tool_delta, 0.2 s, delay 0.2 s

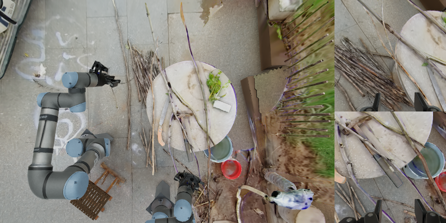R 118 1192 -292, 17 94 28, 91 -4 -42, 48. L -303 1206 258, 50 85 18, 77 -33 -54, 48. Camera 1507, 0 100 6, 100 0 0

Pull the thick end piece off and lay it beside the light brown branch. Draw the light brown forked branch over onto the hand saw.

R460342620508478470497 L553469664471496476497
